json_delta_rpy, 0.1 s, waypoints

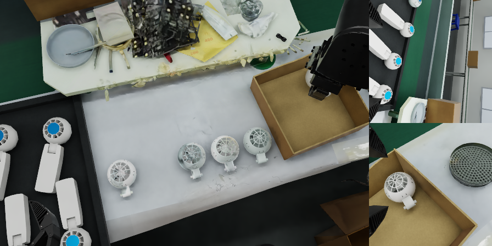R 341 -451 100, 18 -41 -89, -43 79 -45, 70. L 474 224 200, 94 -14 -30, -14 -99 2, 94. Camera 233 21 889, 24 -19 -95, -61 -79 0

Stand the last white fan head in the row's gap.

{"right": {"position": {"x": 1.4, "y": -2.6, "z": -18.7}, "rotation": {"roll": -0.2, "pitch": 0.3, "yaw": 0.3}}}
